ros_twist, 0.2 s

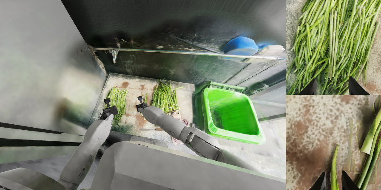R 437 160 29, 34 17 -93, 47 -88 1, 19. L 323 386 150, 45 26 -85, 49 -87 0, 39. Base. Head 13 66. Camera 140 75 943, 42 10 -90, 22 -97 0

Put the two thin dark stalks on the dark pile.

right_twist: {linear: {x: 0.049, y: -0.004, z: 0.136}, angular: {x: 0.05, y: 0.03, z: -0.39}}
right_gripper: {position: 0.032}
left_twist: {linear: {x: 0.000, y: 0.000, z: 0.000}, angular: {x: 0.00, y: 0.00, z: 0.00}}
left_gripper: {position: 0.040}
cmd_vel: {linear: {x: 0.000, y: 0.000}, angular: {z: 0.00}}
head: {pan: 0.00, tilt: 0.00}
